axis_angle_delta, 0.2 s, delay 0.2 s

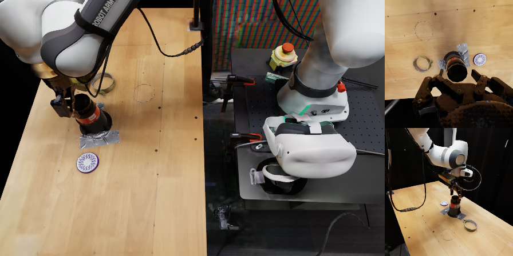R 662 110 130, -2 -1 -100, 3 100 -1, 87. Camera 319 475 729, 3 -45 -89, -100 -7 0

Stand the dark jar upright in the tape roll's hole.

position: 0.5 0.3 -0.3; rotation: 0.43 -0.53 0.74 2.0; gripper: 4.7
